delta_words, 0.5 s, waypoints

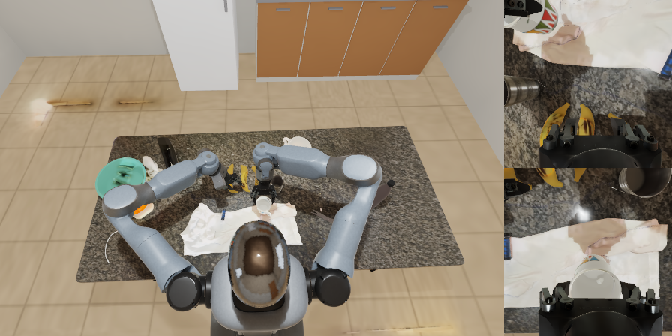R 46 1120 467, 1 96 -28, 100 0 2, 71. L -81 1183 587, 36 93 10, -88 38 -30, 49. Camera 1280, -1 86 51, 100 1 0

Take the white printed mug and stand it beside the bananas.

R right 0 tipaway 0 close 42 L right 29 up 40 near 34 tipnear 10 ccw 6 tipright 9 open 1
